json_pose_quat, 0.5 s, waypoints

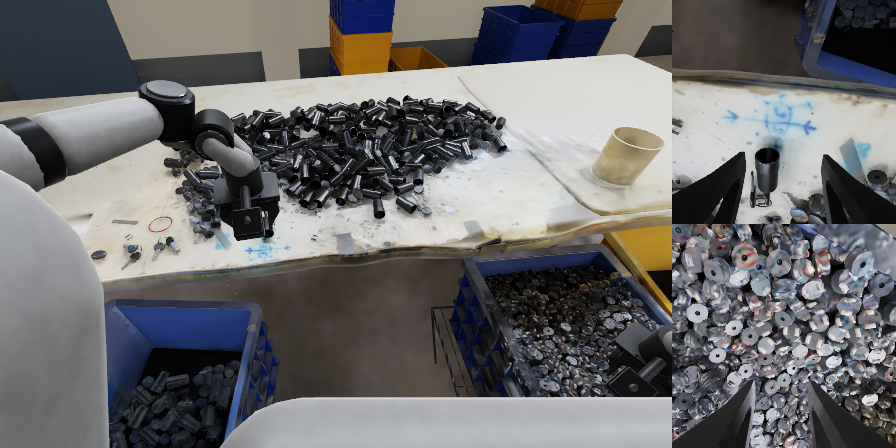R 276 -425 390, -1 1 -100, 85 52 0, 33. L 488 206 544, -1 1 -100, -23 97 1, 49. Base. Camera 65 58 972, 71 0 -71, 0 -100 0
{"right": {"position": [0.276, -0.425, 0.390], "rotation": [0.005, -0.490, -0.872, -0.001], "gripper": 0.033}, "left": {"position": [0.488, 0.206, 0.544], "rotation": [0.006, 0.113, -0.994, -0.006], "gripper": 0.049}, "base": [0.000, 0.000, 0.000]}

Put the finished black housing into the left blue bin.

{"right": {"rotation": [0.006, -0.489, -0.872, -0.001]}, "left": {"rotation": [0.006, 0.114, -0.993, -0.007], "gripper": 0.050}, "base": [0.025, 0.001, -0.003]}
